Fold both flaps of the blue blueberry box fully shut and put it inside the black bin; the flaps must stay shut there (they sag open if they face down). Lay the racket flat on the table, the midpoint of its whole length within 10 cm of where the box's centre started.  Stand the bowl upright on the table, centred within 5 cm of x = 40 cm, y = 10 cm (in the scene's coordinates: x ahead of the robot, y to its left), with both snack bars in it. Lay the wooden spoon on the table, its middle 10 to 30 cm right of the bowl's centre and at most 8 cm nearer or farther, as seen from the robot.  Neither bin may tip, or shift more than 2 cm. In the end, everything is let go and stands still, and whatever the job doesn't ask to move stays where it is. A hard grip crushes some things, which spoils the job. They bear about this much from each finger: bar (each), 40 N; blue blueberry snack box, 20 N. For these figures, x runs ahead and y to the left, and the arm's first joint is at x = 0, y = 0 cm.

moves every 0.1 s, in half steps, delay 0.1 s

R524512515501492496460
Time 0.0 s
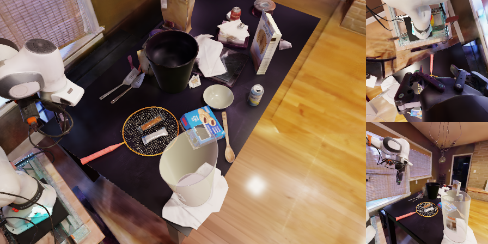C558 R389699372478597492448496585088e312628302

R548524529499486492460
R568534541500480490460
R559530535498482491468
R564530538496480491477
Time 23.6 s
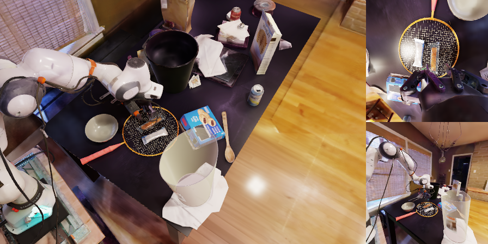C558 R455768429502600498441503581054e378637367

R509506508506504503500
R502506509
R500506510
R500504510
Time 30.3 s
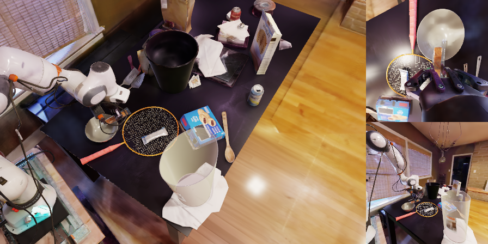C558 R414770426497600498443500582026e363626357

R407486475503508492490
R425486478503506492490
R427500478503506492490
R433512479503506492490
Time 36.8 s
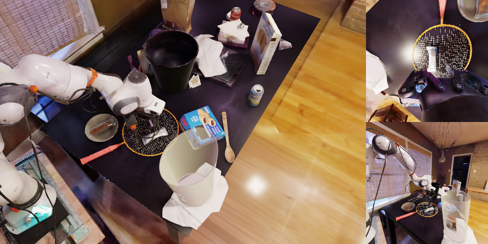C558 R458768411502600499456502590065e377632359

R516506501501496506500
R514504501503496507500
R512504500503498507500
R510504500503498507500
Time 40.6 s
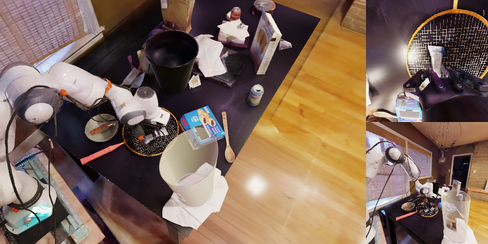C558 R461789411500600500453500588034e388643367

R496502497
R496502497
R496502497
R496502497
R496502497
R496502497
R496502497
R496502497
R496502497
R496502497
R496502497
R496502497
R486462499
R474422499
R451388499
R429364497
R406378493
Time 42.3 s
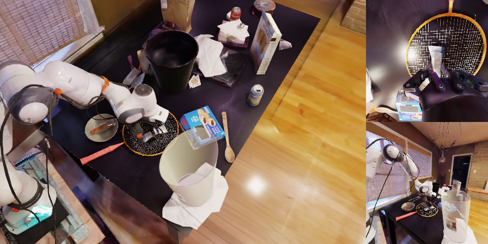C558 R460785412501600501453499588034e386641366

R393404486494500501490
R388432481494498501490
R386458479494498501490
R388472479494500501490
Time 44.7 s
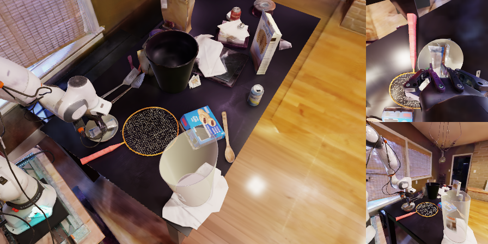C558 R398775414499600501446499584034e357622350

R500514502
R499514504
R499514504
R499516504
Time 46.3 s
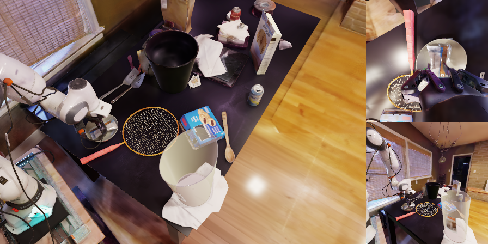C558 R397779414500600500447500585047e359624354

R503500496
R503500496
R503500496
R501500496
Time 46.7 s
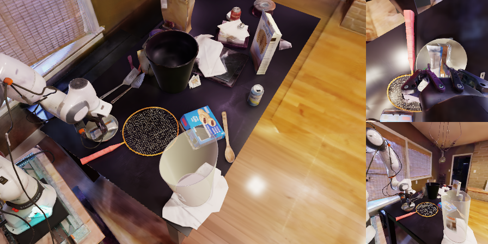C558 R397779415500600500447500585047e359624354

R501500496
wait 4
R498464498
R498430498
R516390503502500500540
R533358508504500499540
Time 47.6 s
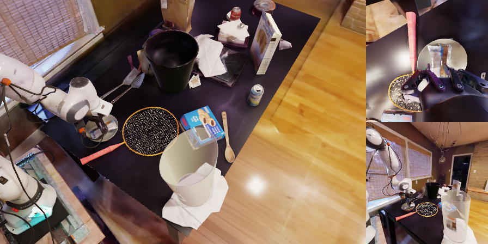C558 R398777414499600498447502585048e358623352

R529382507505500497539
R518420501505498497531
R505460495504498499522
R499484494502498500514
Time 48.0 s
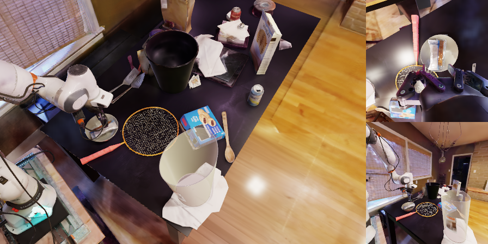C558 R402762416500600499448501585079e353619343

R499492494502498500505
R499492496
R499492496
R496492497
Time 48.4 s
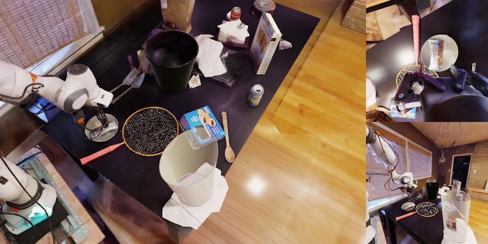C558 R402762415500600499448501585088e353619342

R496492499
R494492501
R496496501
R496498501
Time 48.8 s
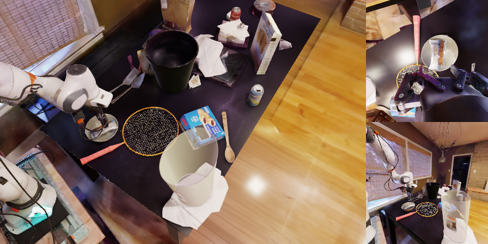C558 R402761415501600499447501585088e352619341

hold
hold
hold
hold
hold
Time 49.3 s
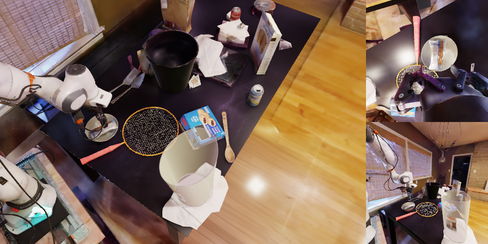C558 R402760414500600500447501585088e352619340

hold
hold
R504502503e503500505
R509502506502496500500e505502507
R518502511502492498500e506502509
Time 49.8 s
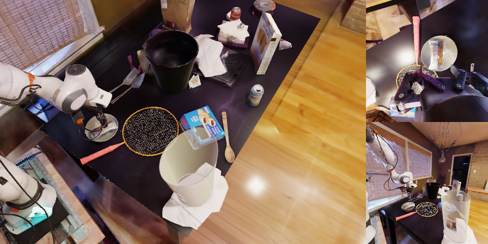C558 R402760415500600500447500585088e352619340

R529500518505488497500e512504514
R542500526507482495500e516506521
R555502534509478494500e521508528
R568504537510474492500e528510536
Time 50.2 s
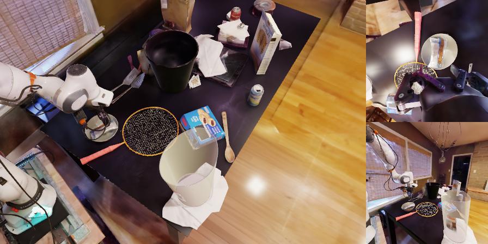C558 R404759416501600502441499581088e353619340

R582508540510472490500e535514541
R592508541510468488500e538516546
R600510543511464486500e542518548
R608510542509460483500e546520549
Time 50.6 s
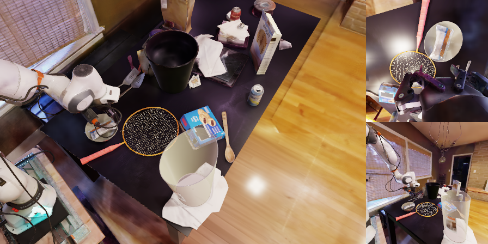C558 R414759420505599509429497571088e355620343

R615510539510458481500e550522550
R621510539508456477500e552526550
R625508537507456475500e554528551
R628510534505454472500e554530549
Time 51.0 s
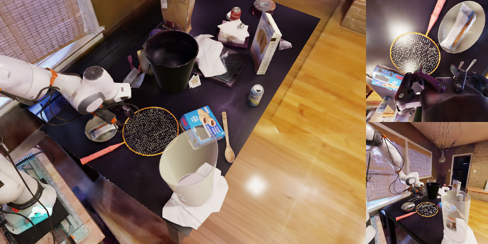C558 R430758424512598516416502554088e361622348

R631510530503454470500e556532549
R636510523500454467500e558534547
R639510515498454467500e559536543
R641508510496454465500e559538541
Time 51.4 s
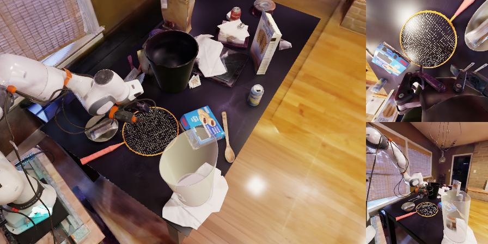C558 R448757427522595522407514533088e367625352

R642508504492456464500e560540539
R638508499490458464500e558542537
R635508494488458463500e559542535
R630508491486460463500e557544533
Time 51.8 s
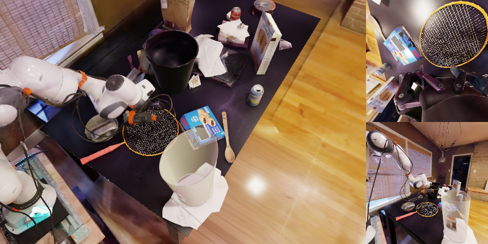C558 R467757425533591526406531511088e375629356

R624508488485462463500e555544531
R617508485484466465500e552544528
R609508483484468467500e548542525
R603506482483472468500e547540523
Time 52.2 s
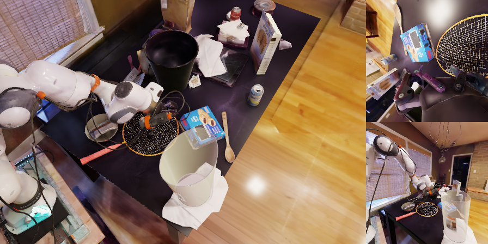C558 R482756422542587527411545493088e380633358

R593506482483474470500e543540522
R584506485485476473500e539536519
R574506487486480477500e533534518
R561506491488484479500e529530518
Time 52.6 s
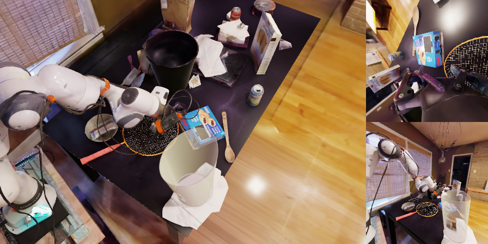C558 R496756416551582526421557476088e386637359

R549506499491486484500e524526515
R536506503492490486500e518522513
R525506507496494491500e514518513
R518506511497496493500
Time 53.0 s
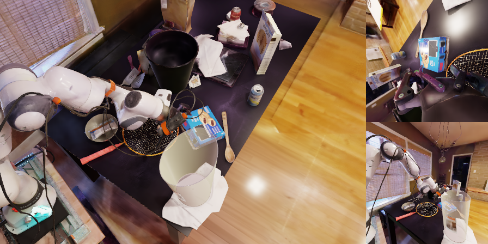C558 R501756414554580525426560469088e388639360

R514504511499498496500
R514504511
R512504510
R510506510
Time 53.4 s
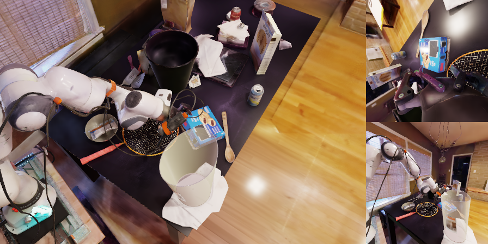C558 R502756414555580525427560469088e389640360

R509506508
R505504505
hold
hold
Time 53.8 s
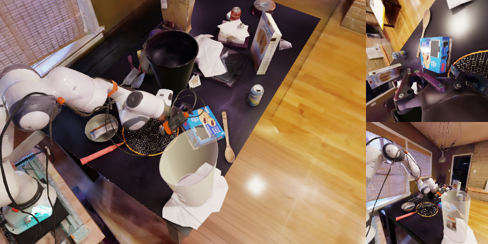C558 R503757415556579525428561468088e390641361

R498496500
R498496500
R496498499
R496498499
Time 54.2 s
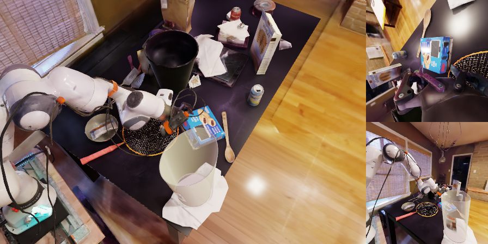C558 R504757415556579525428562467088e390642361

R496498499
R496498499
R496498497
R496498497
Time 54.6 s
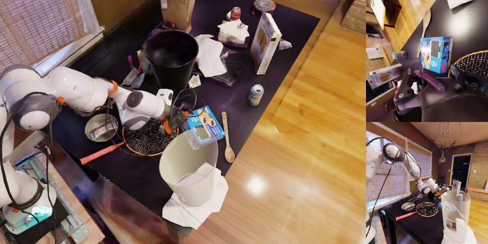C558 R504757416556579525428562468088e390642361

R496498497
R496498497
R496498497
R496498497
R496498497
R496498497
R496500497
R496500497
R496502497
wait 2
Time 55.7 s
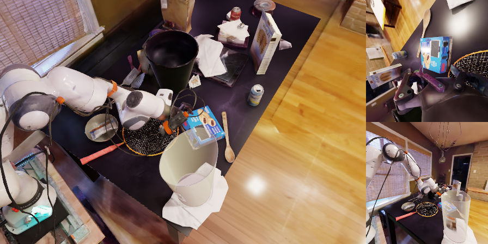C558 R503757415556579525428561468088e390641361

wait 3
R508528503
R513558505
R517576507
R526594511
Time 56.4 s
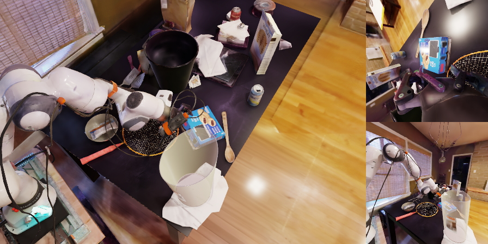C558 R503758415555579525427561468088e390642361

R535602519
R541596522503500494500
R546598525503500494500
R552598528503500494500
